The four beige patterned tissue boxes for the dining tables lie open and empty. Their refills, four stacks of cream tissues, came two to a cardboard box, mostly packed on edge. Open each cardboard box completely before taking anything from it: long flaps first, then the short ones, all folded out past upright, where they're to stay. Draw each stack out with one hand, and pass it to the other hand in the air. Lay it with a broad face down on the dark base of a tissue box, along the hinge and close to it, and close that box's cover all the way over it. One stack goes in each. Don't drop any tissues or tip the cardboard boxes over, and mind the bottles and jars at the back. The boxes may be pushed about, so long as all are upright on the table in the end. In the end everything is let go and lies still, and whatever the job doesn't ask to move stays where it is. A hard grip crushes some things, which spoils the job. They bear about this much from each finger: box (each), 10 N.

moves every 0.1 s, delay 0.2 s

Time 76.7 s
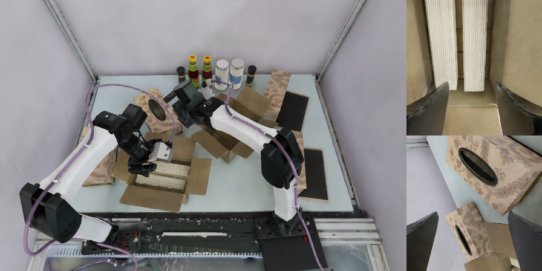C560 R469690391463564568556573461084 L451699334546588487485493401055

R540494486503501495500 L500499492497500499500
R540496485503501494500 L500499496
R539498484502501494500
R539500483501501493500
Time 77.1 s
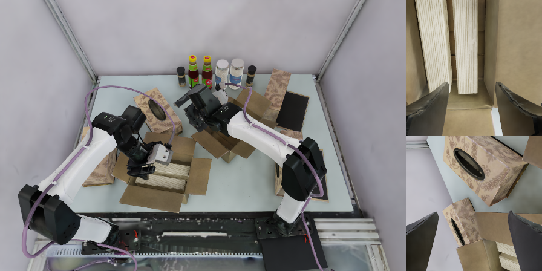C560 R481685385464562570556574463084 L451699331547587484484490402055

R539502482500501493500
R541505481500501492500
R541507480499501491500
R541508479498500491500
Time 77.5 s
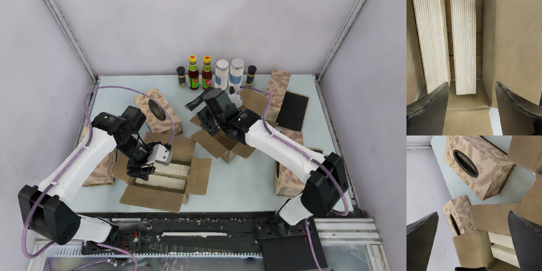C560 R492680378464559572556576466084 L451699331547586483484490402055

R540508479498500491500
R541510478497500491500
R540511476496499490500
R538511476496499490500
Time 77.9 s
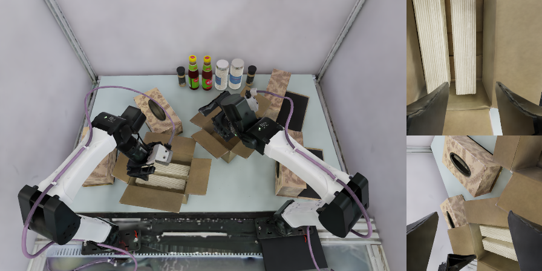C560 R504676371466558574556576467084 L451699331547586483484490402055

R538511476495499490500
R535513477495498490500
R532514480494498491500
R526516483494498491500
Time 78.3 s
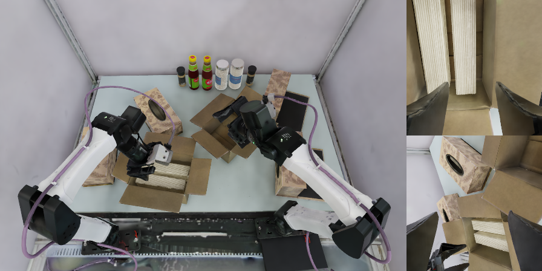C560 R515672363467557576558575469084 L451699331547586483484490402055

R516518490494498491500
R513519492493498492500
R511518494494498492500
R512517494494499493500
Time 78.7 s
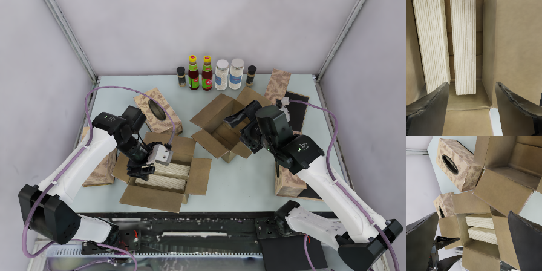C560 R521671359468557576559574469084 L451699331547586483484489402055

R511514494495499493500
R510514495495499493500
R510515497494499493500
R510515497494499494500
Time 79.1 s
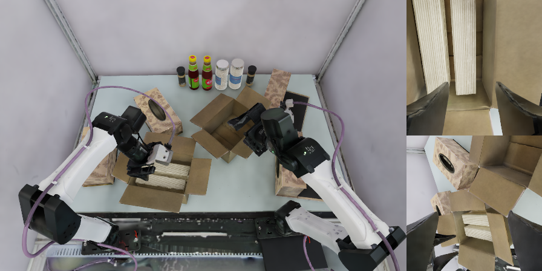C560 R525671356469557576560574469084 L451699331547586483484489402055

R509514497495499494500
R506513498495499494500
R503514500495499494500
R501516502494499494500
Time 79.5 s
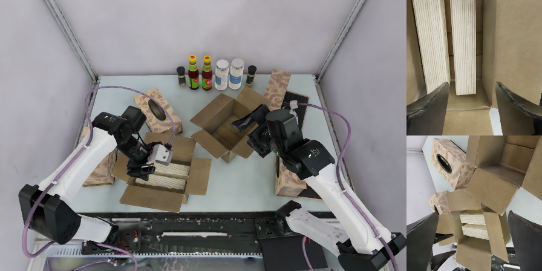C560 R527670355469558576561573469084 L451699331547586483484489402055

R501515503494499494500
R501515503495499495500
R500514504495499495500
R501511503496499496500
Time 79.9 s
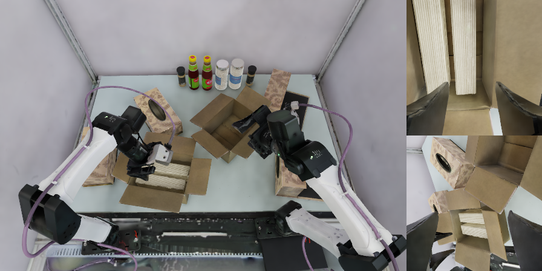C560 R527671354469558575561572469084 L451699331547587483484489402055

R500509502497499497500
R500504501
hold
R500497499
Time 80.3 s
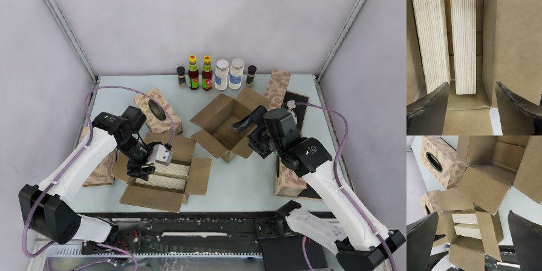C560 R527675356471563572565568466084 L451699331547587483484489402055

R500497499
R500497500
R500498500
hold
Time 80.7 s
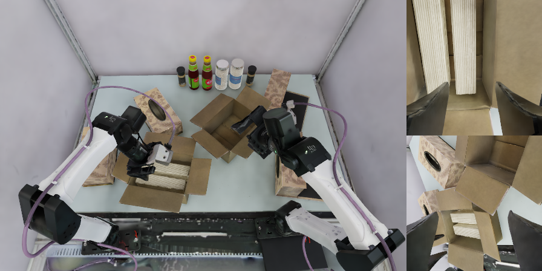C560 R527675355471563572565568467084 L451699331547587483484489402055

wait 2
L497510503
L494520507
L494532506
L494543502
L497546500
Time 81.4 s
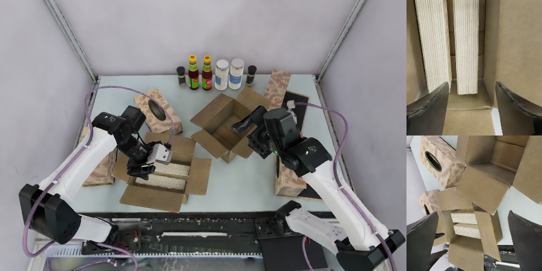C560 R527675355471563572565568467084 L450702333547587484486489402055

L499545501
L500539504502502499500
L500535504502502499500
L500523504503501498500
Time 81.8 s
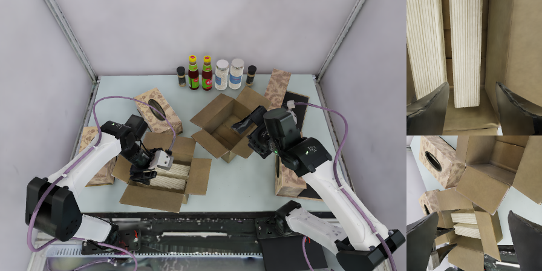C560 R527675355471563572565568467084 L450715332546587482486487402055

L499515502502501499500
L499508500
L498506498
L498506496
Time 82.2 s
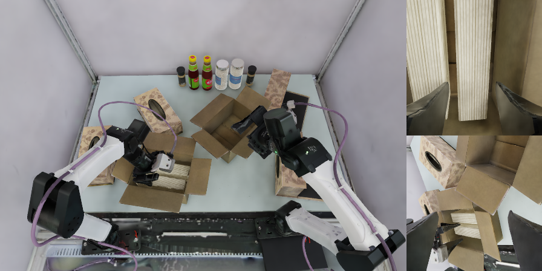C560 R527675355471563572565568467084 L450719334547587484486489402055

L497506495
L498509496
L499511498
L500513500
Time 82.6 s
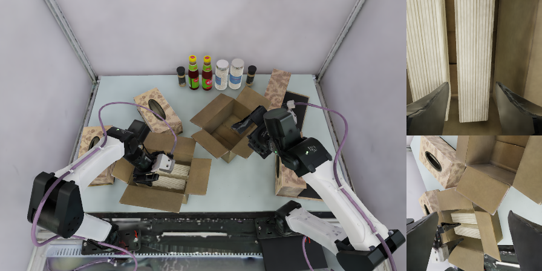C560 R527675355471563572565569467084 L450720333547587483486489402055

L501515501
L500517501
L500517501
L500518501
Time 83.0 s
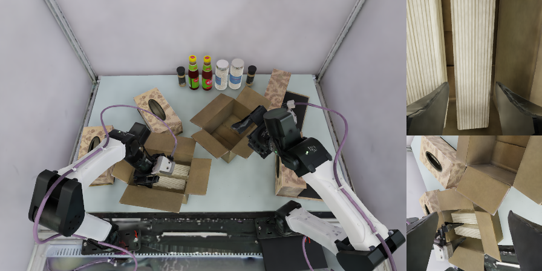C560 R527674355471562572565569467084 L450724333547587483485489402054

L501517501
L500513500
L500508500
L500504500501500499492
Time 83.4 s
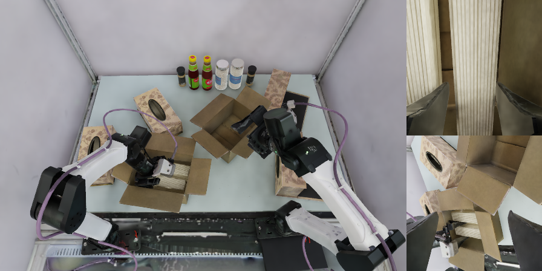C560 R527674355471562572565569467084 L450729333547587483485489402054

L500502500500500499492
L500502499500500499484
L501500500500501499487
L501500500500500499490
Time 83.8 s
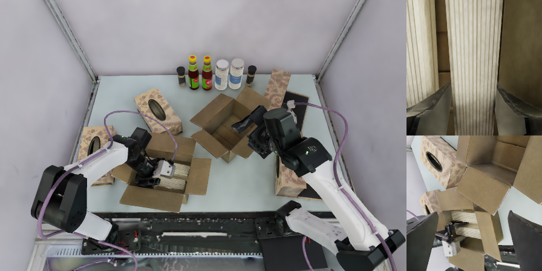C560 R527674355471562572564569467084 L449730332547587483485489402045

L500500499499500500493
L500500499499500500493
L501500499499500500493
L502495500
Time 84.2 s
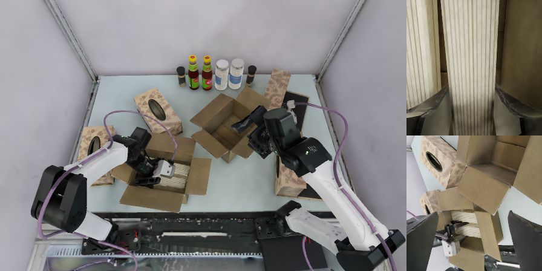C560 R527674355471562572564569467084 L450730333547587484484490402042

L503490502
L504478503
L506466504
L506455505
L505449503
L503443498
L502437494
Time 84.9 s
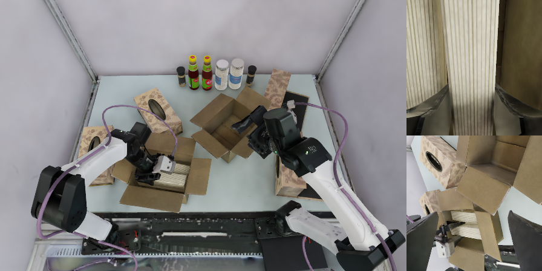C560 R527674355471562572565569467084 L451722336547587484484490402042

L502431493
L501429491
L500447488
L499466486
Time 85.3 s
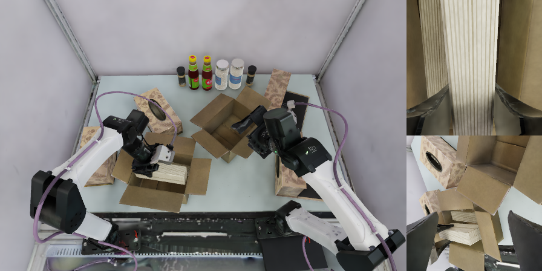C560 R527674355471562572565569467084 L451706338547587485484491402042

L499482485
L500486488
L502486492
L503486494
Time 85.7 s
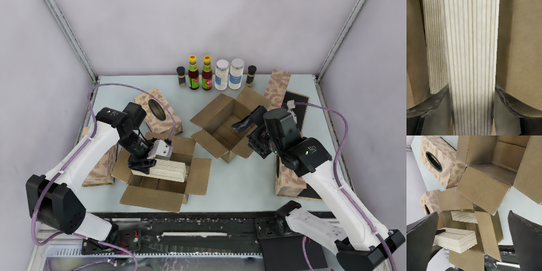C560 R527674355471562572565569467084 L450701336547587482484488402042

L502487496
L502489499503500499490
L502494499
L501498500
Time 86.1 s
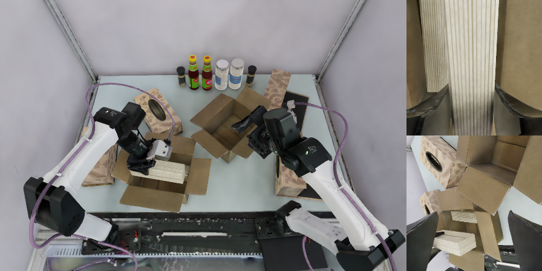C560 R527674355471562572565569467084 L450698335547587483485489402042

hold
L500501502
L501501502
L501501502
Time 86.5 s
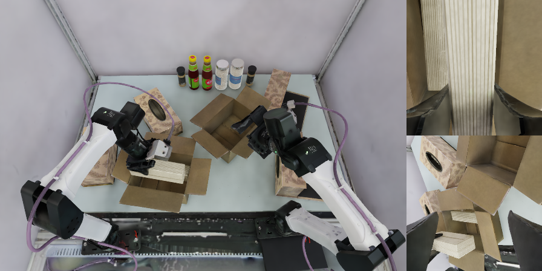C560 R527674355471562572565569467084 L451697334547587484485490402042

L501501502
L500501502
L500501502
L500501502
L501501502
R499493499495502494500 L509493504495495497490
R499487498490504488500 L518484507490490493490
R497481499487505483500 L529482509485486491490
R497484499485506480500 L538485506481483488490
R503505499487506484500 L542489502478482487490
R508518498491506488500 L545491501477482486490
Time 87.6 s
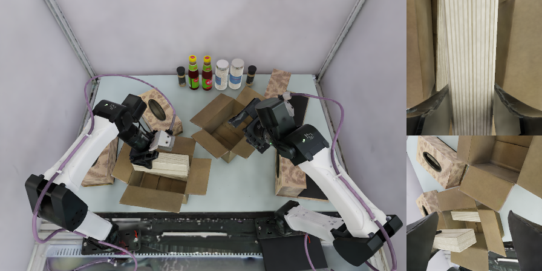C560 R523669358479571567571559461084 L456693340553584484494485401042

R512517496495504493500 L548490505479481485490
R510511496497503495500 L549489508480481484490
R508505496498502496500 L551489511480481484490
R507502497499502497500 L552488512481481483490
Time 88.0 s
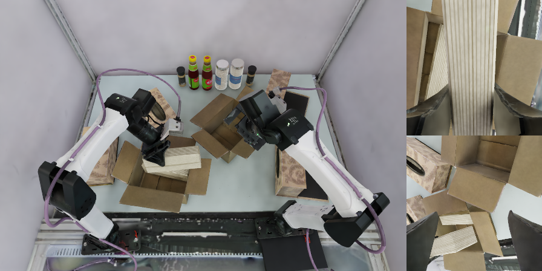C560 R523673358486577563574550455084 L467692340562575479509466406042

R507502497499502497500 L552488514481481483490
R507502497499501497500 L552488514481481482490
R505502496499501497500 L552488514481481482490
R504501497 L552490514480482482490
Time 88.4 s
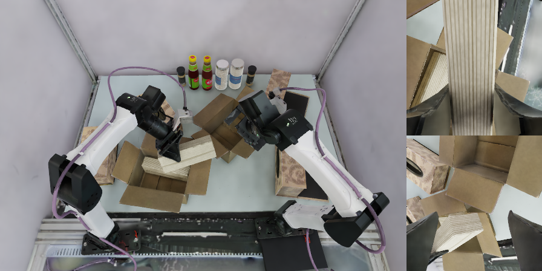C560 R524673358488577563574549454084 L479690344573566481523451416042

R502500498 L551493513479483482490
L551494514479483482490
R499498499 L548493514481484483490
R498498500 L543490514485486484490
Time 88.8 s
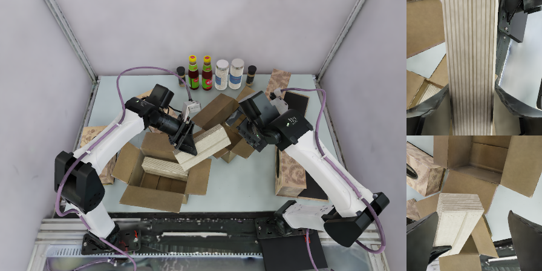C560 R525674358490578562574547452084 L492689348583554487531435431042

R498498500 L537488513488489485490
R499498500 L526489510493493487490
R499498501 L522491508494495488490
R499498501 L519494506495496490490
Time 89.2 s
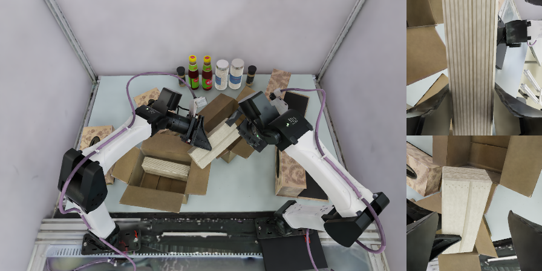C560 R525674357490578562575547453084 L502688352589545493535423446042

R499498501 L518495504496497491490
R499498501 L517496503497498491490
R499498501 L515497504498498492490
R499498501 L514497505498497492490
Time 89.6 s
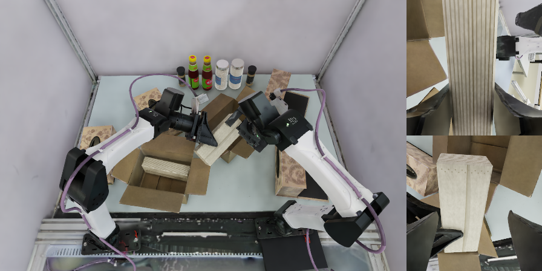C560 R525674357490578562575547453084 L506686353591540496534418453042

R499498501 L514498506499497493490
R499498501 L512499505500498493490
R499498501 L510499504501499494490
R499498500 L506501504503499495490
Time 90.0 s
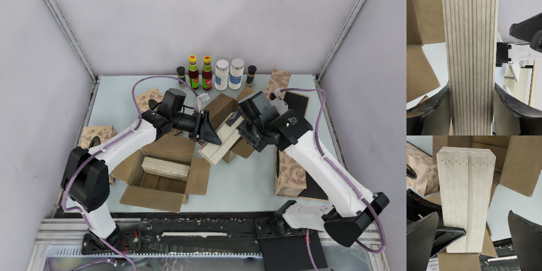C560 R525674357490578562575547453084 L509686354593537497532415458042

R499498500 L505501503503500496490
R499498501 L504501503504500496490
R499498500 L504501503504500496490
L503501503504500497490
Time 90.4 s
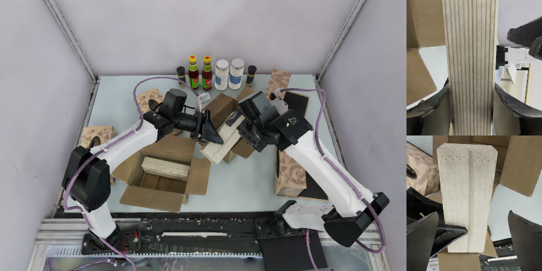C560 R525674357490578562575547453084 L510686354593536497532414460042

L503498503504501497490
L503496503504501497490
L502496503504501498490
L501497501
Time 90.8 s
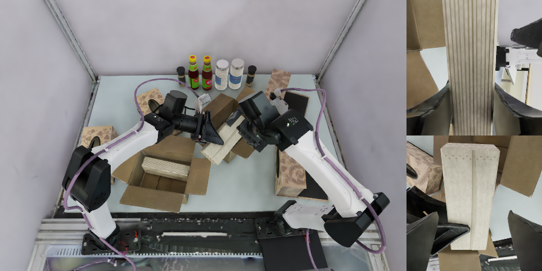C560 R525673357490578562574547453084 L511686354594534498530414458042

hold
hold
hold
R498505508
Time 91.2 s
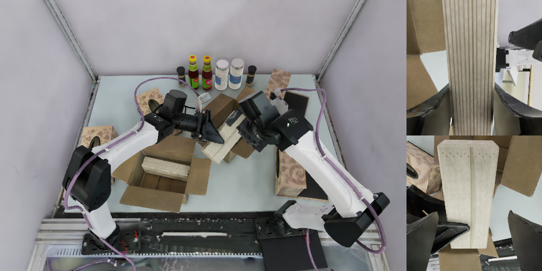C560 R525673357490578562574547453084 L511686355594533499530415457042

R496509515
R495513517
R495519515
R498519510497499498500
R500519505496499498500
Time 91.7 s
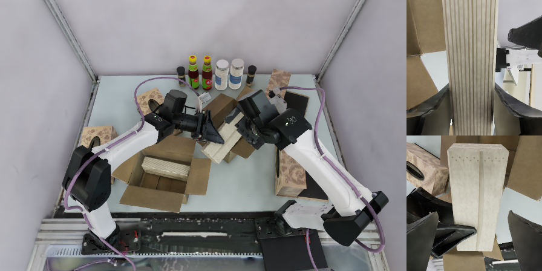C560 R523672361488575565573551454084 L511686355594533499529415456042

R502517503496499497500
R502517502496499497500
R503517501495499497500
R503518500495499497500
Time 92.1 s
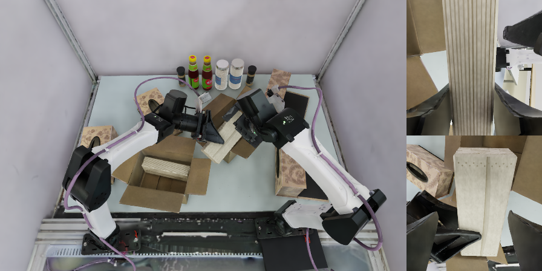C560 R522673362488575565572552454084 L511686355594533498529415456042

R502519502496499497500
R499517503497499498500
R496514506 L500498501
R495511508 L501498501
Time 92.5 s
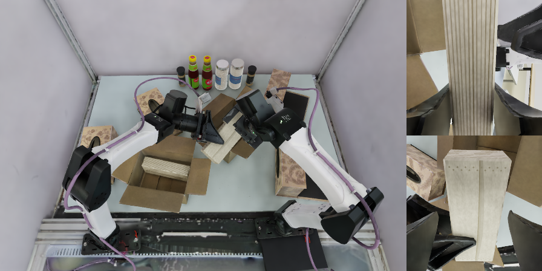C560 R523678362490578562574548453084 L511686354594534498530415457042

R495511508 L501498501
R496510508 L501498501
R496508507
R496507507
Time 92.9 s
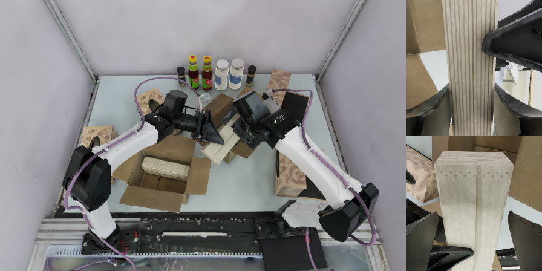C560 R522682364490578561574547453084 L511686355594534498529415456042

R496507506
R497508506
R497507505
R498504504
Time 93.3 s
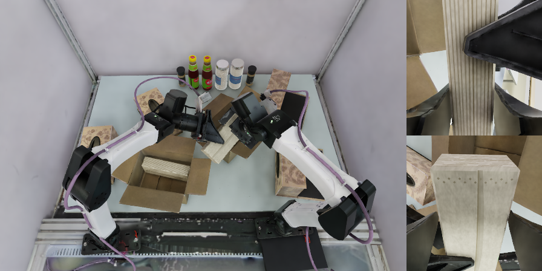C560 R521684366489578562574548453084 L511686355594533498529415456042

R499501503
R500500501500500500492
R500500501500500500492
R501501500500500500484
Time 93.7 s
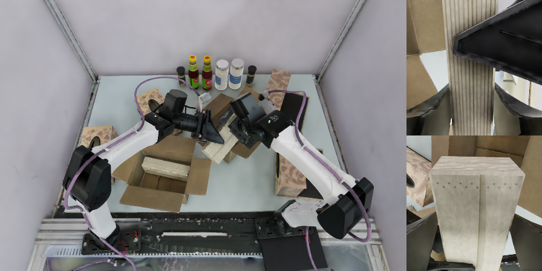C560 R520685366489578562574548453083 L511686355594533498529415456042

R500501500500500500486
R500501500500500500489
R499499501501500500493
R499499501501500500493
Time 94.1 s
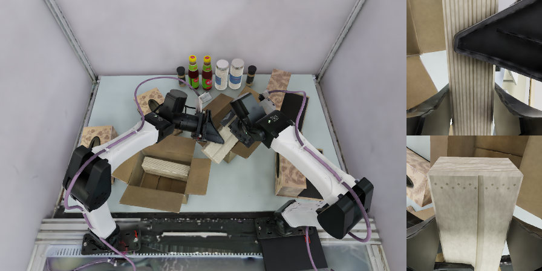C560 R520686366489578562574547453071 L511686355594534498529415456042

R499499501501500500493
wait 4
L500500500500500500518
L500500500500500500518
L500500500500500500516
R500496502 L499505500
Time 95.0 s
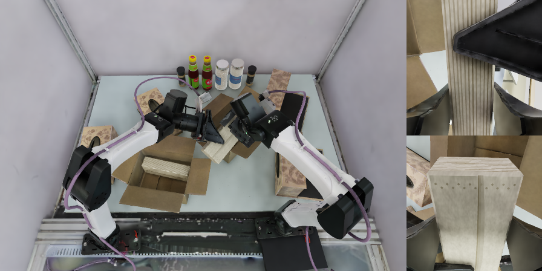C560 R521687366490578561575547453071 L511685355595532497528415455057

R500495501 L499505500
R500495501 L499505500
R500496501 L499505500
R500496501 L487498507
R500496502 L476490514
R500496501 L468484519
R514495499499498499490 L463485518505503504500
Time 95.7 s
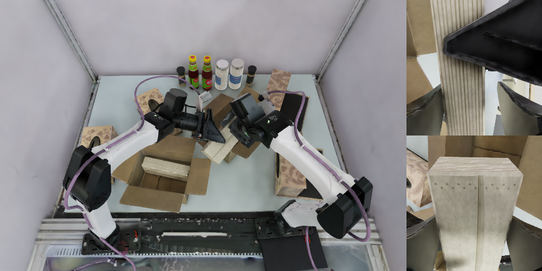C560 R521687366490578561575547453071 L511684355595533497528415456059

R529494495497495498490 L462492510511509507500
R541495492495493496490 L465504497515514511500
R547495488493491496490 L466517489515517514500
R543499484492487496490 L464528485514517517500
